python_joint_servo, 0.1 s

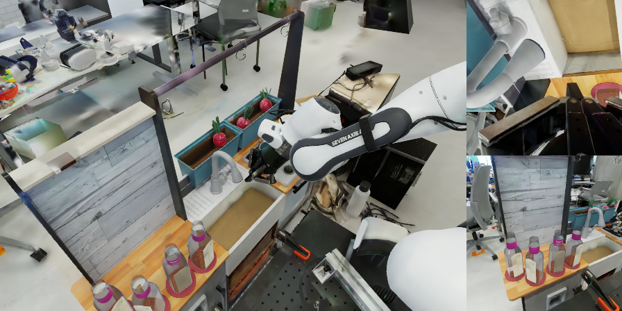R joints -91 57 54 -128 -48 165 -78, 534 -195 194, 41 32 -85, -88 38 -28, 0. Camera 153 295 919, 48 -52 -71, -74 -68 0
arm.servo_j([-1.582, 0.990, 0.935, -2.242, -0.834, 2.886, -1.361])
arm.gripper.move(0.000)

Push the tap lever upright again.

arm.servo_j([-1.574, 1.059, 0.920, -2.123, -0.871, 2.831, -1.508])
